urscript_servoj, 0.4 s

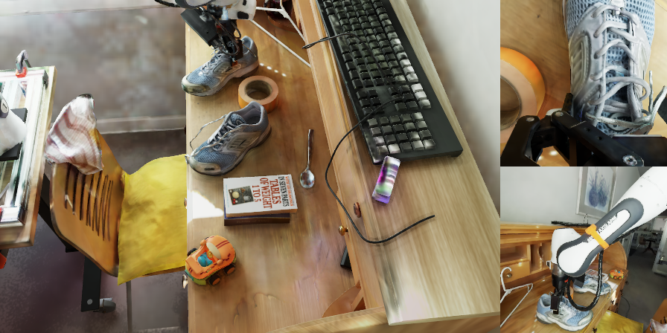R joints 19 38 -2 -99 3 138 -15, 637 200 217, -1 3 -100, -48 88 3, 86. Camera 582 -834 1171, 7 55 -83, 99 -12 0
servoj([0.3308, 0.6545, -0.0407, -1.7327, 0.0592, 2.4106, -0.2570])
rq_move(6)

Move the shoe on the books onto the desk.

servoj([0.3386, 0.6404, -0.0479, -1.7568, 0.0365, 2.4556, -0.2235])
rq_move(0)
